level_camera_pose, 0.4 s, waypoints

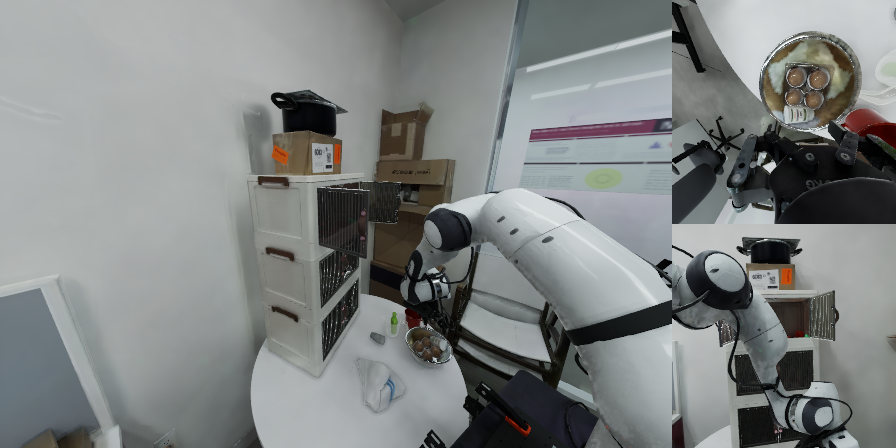R 437 702 726, 24 96 -13, -44 23 87, 87. Camera 831, 0 26 96, 100 2 0
R609676432524596487456523587087

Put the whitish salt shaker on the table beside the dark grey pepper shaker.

R613673432526596485462524589087
